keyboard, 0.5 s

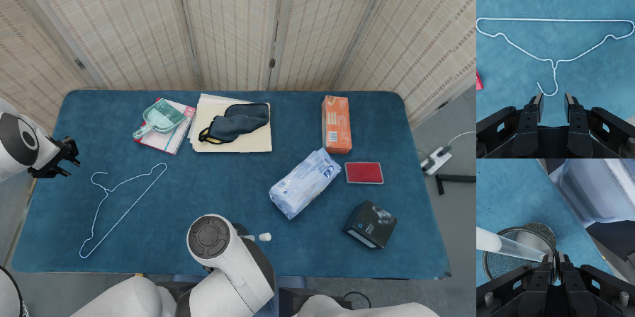R -50 750 55, 1 100 0, -61 1 -80, 5. L -502 681 283, 0 100 0, -58 0 -82, 28. Camera 873, -1 91 41, 100 2 0

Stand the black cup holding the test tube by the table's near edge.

R> f27 s2 x2
